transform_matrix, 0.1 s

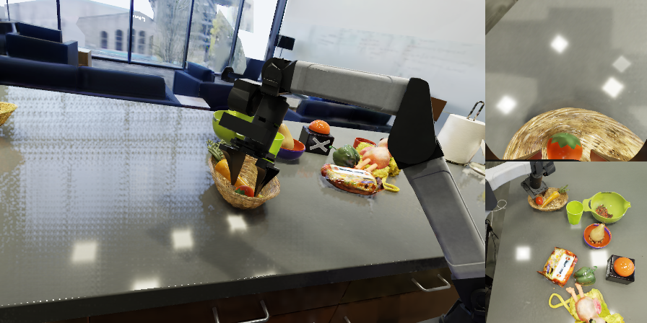R 344 303 49, -24 32 -92, 78 63 2, 57. Camera -133 549 344, 83 -39 -40, -33 -92 21
matrix: -0.584 0.777 -0.236 0.344 0.707 0.629 0.322 0.303 0.399 0.021 -0.917 0.049; gripper: 0.057

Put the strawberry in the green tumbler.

matrix: -0.573 0.789 -0.223 0.345 0.730 0.614 0.298 0.301 0.372 0.008 -0.928 0.042; gripper: 0.056
